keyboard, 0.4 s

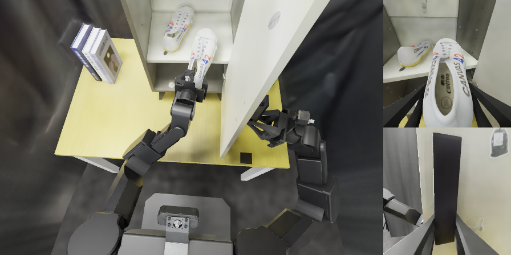R 166 493 227, -94 -18 30, 31 -1 95, 28. L 13 598 446, 25 15 96, 97 1 -25, 68. Base. Camera 984, 0 93 37, 100 0 0

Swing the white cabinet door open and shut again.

R> x28 L> d16 r1 w57 k2 q3 x40
